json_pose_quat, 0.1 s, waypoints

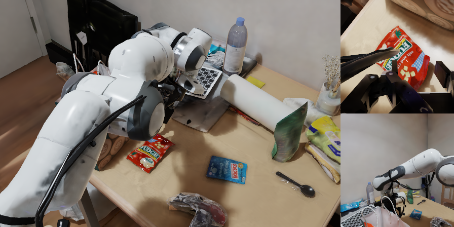R 579 217 86, -61 8 -79, 63 66 -42, 57. Camera -8 -330 971, 54 44 -72, 64 -77 0
{"arm": {"position": [0.579, 0.217, 0.086], "rotation": [0.307, -0.402, -0.857, 0.100], "gripper": 0.057}}

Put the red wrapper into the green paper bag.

{"arm": {"position": [0.567, 0.220, 0.045], "rotation": [0.296, -0.406, -0.859, 0.097]}}
